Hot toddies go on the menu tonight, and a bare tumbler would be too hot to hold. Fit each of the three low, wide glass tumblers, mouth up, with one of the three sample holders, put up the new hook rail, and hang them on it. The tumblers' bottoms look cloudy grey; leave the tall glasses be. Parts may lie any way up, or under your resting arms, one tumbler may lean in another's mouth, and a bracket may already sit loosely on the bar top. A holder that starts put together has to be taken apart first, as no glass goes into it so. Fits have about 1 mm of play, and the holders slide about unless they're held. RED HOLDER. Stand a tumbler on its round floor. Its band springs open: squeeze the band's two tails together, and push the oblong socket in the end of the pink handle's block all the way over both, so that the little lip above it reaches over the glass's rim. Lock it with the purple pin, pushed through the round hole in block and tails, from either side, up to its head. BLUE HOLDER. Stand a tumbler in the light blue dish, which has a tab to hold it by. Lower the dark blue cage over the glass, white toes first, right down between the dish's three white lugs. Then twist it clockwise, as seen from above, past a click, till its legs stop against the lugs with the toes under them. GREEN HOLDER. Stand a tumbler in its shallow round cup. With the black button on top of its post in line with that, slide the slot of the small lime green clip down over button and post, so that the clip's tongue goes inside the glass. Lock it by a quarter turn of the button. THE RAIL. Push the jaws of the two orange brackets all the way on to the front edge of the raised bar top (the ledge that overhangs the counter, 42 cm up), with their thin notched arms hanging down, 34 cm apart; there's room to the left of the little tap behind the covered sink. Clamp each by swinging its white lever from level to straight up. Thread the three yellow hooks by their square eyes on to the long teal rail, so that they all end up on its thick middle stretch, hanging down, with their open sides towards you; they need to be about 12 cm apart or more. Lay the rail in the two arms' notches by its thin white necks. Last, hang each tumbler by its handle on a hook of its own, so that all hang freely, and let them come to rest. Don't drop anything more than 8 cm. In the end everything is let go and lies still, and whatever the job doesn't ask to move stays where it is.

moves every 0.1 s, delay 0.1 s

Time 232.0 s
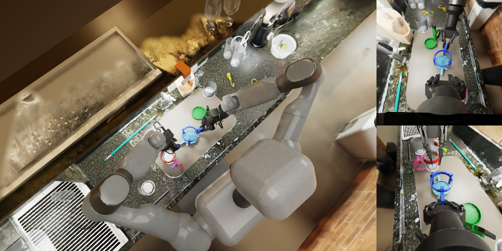C573 R519812334454586477457501590012e615677354 L490796315532592520564494423035e440664244

L500508503
L502509502500501501500
L501508503
L501507503501501501500
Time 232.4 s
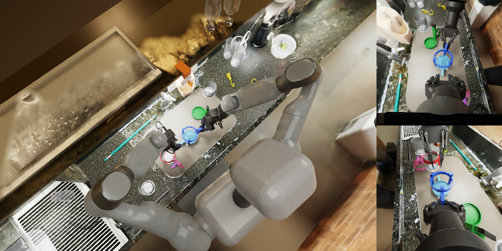C573 R519812334454586477457501590012e615677354 L490800316531593521563496423035e441665246

L501506502
L502506501501500501500
L502505501
L503505500500501501500e496507502
